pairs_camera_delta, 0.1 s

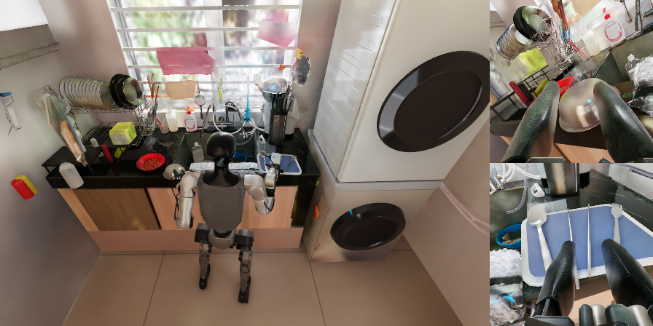R 182 3 1292, 27 -36 89, 96 18 -22, 22. L -374 48 1270, -40 -71 58, 72 14 68, 32. Camera 886, 0 -79 -61

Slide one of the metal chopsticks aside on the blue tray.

R: position x=+1 y=+1 z=+1 rotation rx=-0.2 ry=+0.0 rz=+0.1 grip=-1 | L: position x=-9 y=+11 z=-6 rotation rx=-0.4 ry=-2.8 rz=+0.4 grip=-1
